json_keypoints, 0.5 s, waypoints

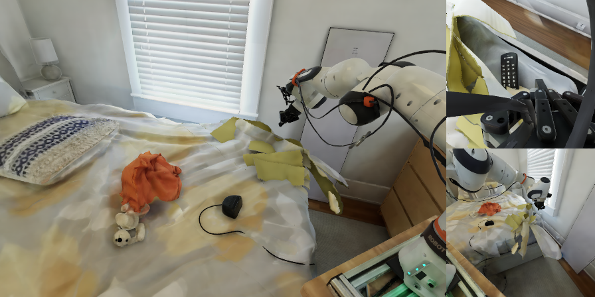R 844 -129 116, 44 24 -87, -11 -94 -32, 0. Camera -68 646 712, 75 -35 -56, -40 -91 4
{"arm": {"points": [791.4, -158.5, 219.9, 844.7, -119.9, 119.1, 842.6, -138.7, 112.7]}}

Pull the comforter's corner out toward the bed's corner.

{"arm": {"points": [801.8, -146.2, 171.2, 859.7, -104.1, 74.4, 858.6, -122.9, 67.6]}}
